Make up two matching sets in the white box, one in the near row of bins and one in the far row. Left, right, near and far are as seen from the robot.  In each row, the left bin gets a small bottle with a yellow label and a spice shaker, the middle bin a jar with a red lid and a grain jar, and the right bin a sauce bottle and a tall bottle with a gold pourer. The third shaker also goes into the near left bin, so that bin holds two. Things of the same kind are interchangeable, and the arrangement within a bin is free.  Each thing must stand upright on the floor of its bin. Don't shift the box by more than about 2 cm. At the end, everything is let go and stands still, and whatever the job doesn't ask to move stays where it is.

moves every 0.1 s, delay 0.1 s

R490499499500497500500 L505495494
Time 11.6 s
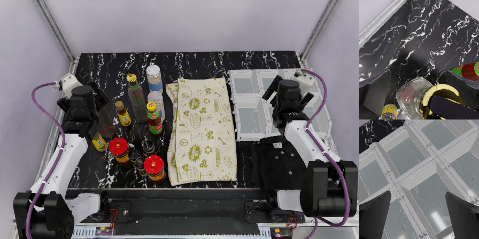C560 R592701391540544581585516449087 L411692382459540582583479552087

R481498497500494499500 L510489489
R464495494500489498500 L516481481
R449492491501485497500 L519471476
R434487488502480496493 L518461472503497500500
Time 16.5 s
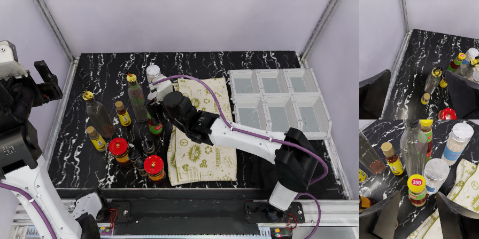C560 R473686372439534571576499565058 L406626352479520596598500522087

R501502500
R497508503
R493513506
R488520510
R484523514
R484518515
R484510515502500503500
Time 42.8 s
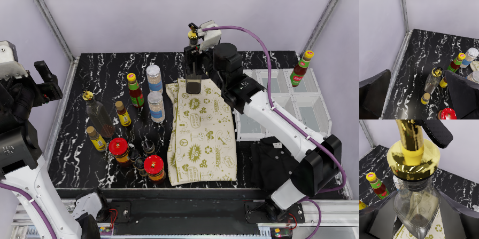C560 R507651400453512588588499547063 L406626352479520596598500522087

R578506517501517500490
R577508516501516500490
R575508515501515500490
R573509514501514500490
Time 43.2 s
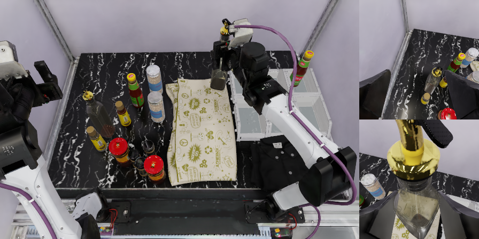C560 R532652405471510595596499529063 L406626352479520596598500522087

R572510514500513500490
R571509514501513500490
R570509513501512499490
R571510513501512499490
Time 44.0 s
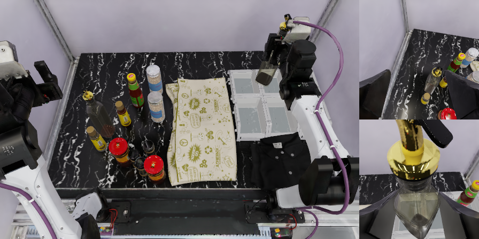C560 R576654412502509600600500498063 L406626352479520596598500522087

R571519521498512499490
R572519522498512499490
R572514522499512499490
R573506521501512498490
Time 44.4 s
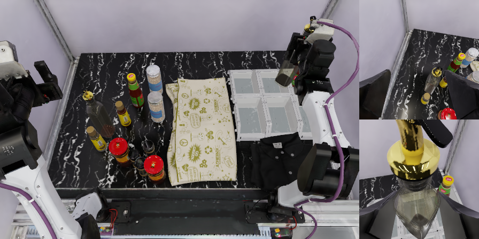C560 R601661416519512597598501481063 L406626352479520596598500522087

R568503519503511497490
R563505518503511497490
R550511515502508497490
R541517514501506497490
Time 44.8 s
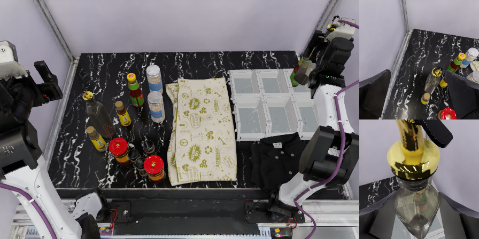C560 R621664420532512594595501468063 L406626352479520596598500522087

R528518510501504497490
R519518508502502497490
R512512505502501497490
R509512504
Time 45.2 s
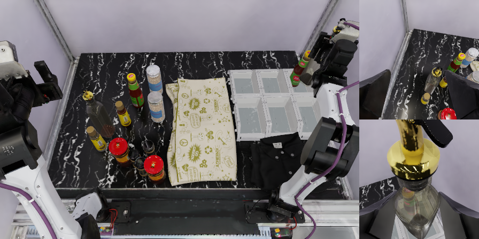C560 R627668423536510593593501464063 L406626352479520596598500522087

R509515503
R508517502497501499490
R508519502496501500490
R508520502496501500490
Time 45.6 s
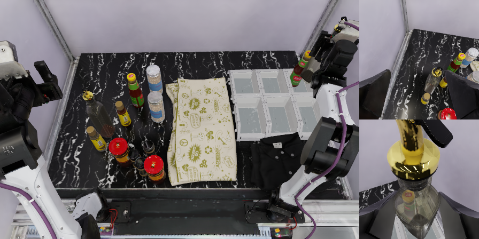C560 R628666423536506593593501464063 L406626352479520596598500522087

R508519501496500500490
R507515500497500500490
R504507499
R500499500
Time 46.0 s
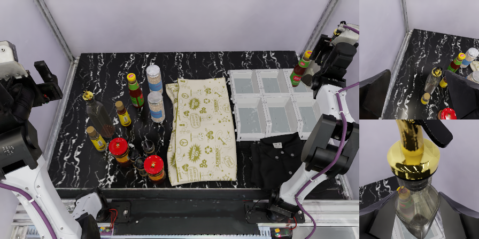C560 R630672423537510592593500463063 L406626352479520596598500522087

R497495501
R496495501
R496495501
R497495500
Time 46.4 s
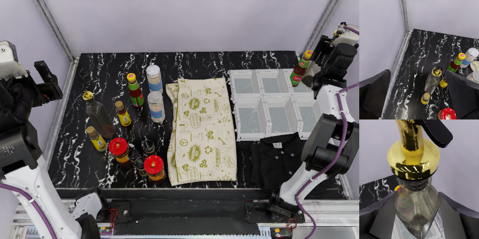C560 R631672423537511592593500463063 L406626352479520596598500522087

R499495500
R500496499
R500496499
R499496499
R499496500
R500496499
R500496499
R500497499
R499497500
R500497499
R500497499
R500500500
R499503501
R499511501
R499520501
R499533501
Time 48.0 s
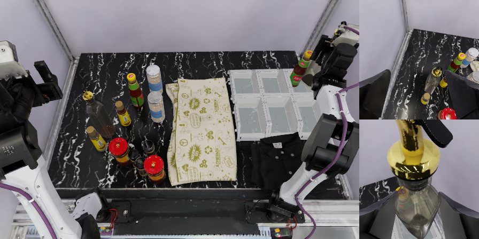C560 R631672424537509593593500463063 L406626352479520596598500522087

R499542501
R499544502
R500543504
R501540505
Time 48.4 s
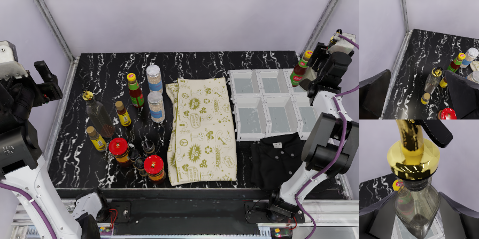C560 R630679422537508593593500463063 L406626352479520596598500522087

R500532505
R500529504
R500526504
R500527504
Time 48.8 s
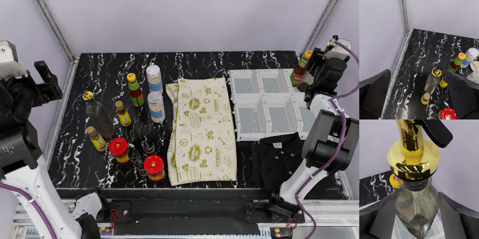C560 R630684423537507593593500463063 L406626352479520596598500522087

R500531503497500501490
R499532503496500502490
R499532502495500502490
R499531503496500502490
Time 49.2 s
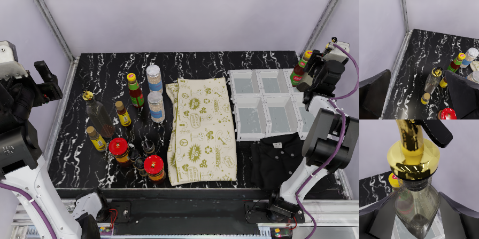C560 R631687423537506593593500463063 L406626352479520596598500522087

R499529502496500501490
R499528502496500501490
R499526502496500502490
R499524502496500502490
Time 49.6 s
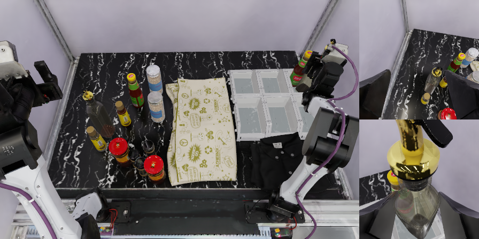C560 R631689423537506593593500463063 L406626352479520596598500522087

R498523502496500501490
R499523502496500502490
R499524502496500502490
R499523501495500502490
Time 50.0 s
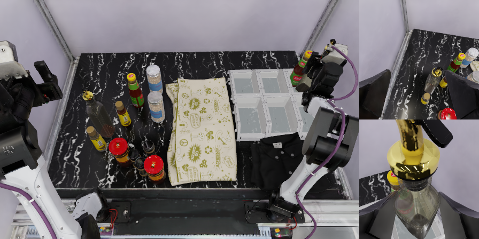C560 R631689424537506593593500463063 L406626352479520596598500522087

R498517500496500501490
R498507500
hold
R499497501
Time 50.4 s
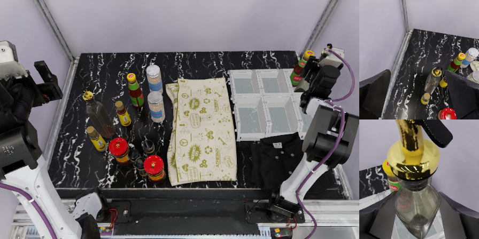C560 R631695423537510592593500463063 L406626352479520596598500522087

R500497500
R501497500
R501497500
R501497500
R501497500
R501497500
R501497500
R501498500
R501498500
R501497500
R501498500
R501498500
R501498500
R501498500
R501502500
R501507500
R501507500
R501506500
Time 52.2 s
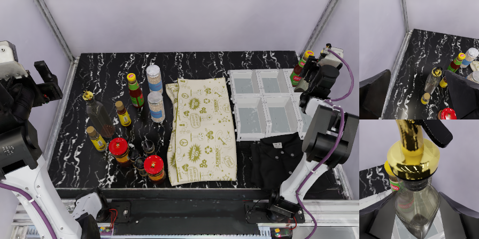C560 R630695424537510593593499463063 L406626352479520596598500522087

R500506500500500500519
R500507500500500501519
R500506500500500501518
R499513499498499502500
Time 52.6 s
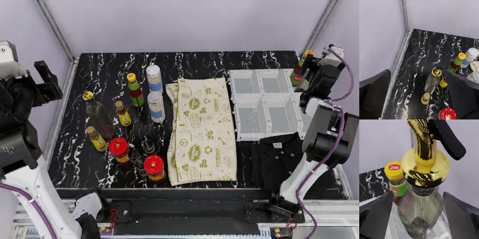C560 R631692424537506593593498463080 L406626352479520596598500522087

R498519498495499503500
R498521498495499504500
R498521498494499504500
R495513489495499503500
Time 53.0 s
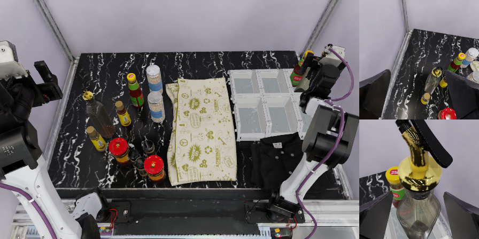C560 R631691424538504593593498463081 L406626352479520596598500522087

R491506480495499503500
R486500469495499503500
R483489460497499502500
R479480454
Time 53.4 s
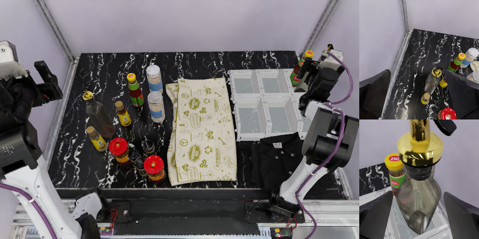C560 R629694419537509592593498463081 L406626352479520596598500522087

R476482451500498501500
R462493448497493502500
R449501447494487503500
R433510448492480503500
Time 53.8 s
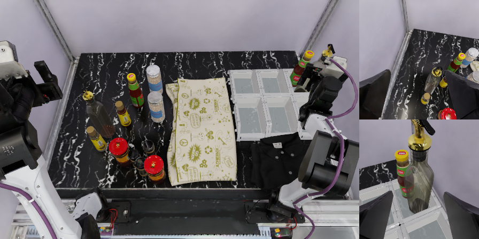C560 R622685404537506593593498464081 L406626352479520596598500522087

R421514451490475503500
R415521455488471503500
R413528456486469503500
R414533456484469502500
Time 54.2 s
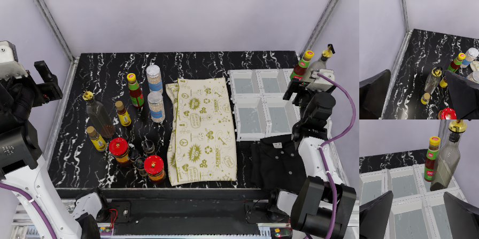C560 R603682391519507598598498481081 L406626352479520596598500522087

R414537455483469501500
R414537454483469499500
R416537453483469498500
R418538451482470497500
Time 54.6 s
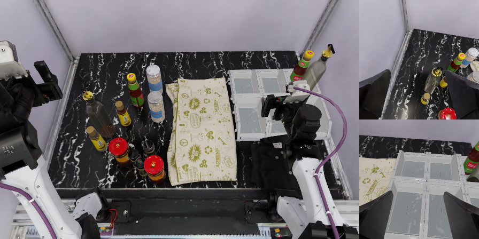C560 R574684377485514598599498516081 L406626352479520596598500522087

R421538451482471496500
R423538451483473495500
R427536453484475493500
R431533455486477492500
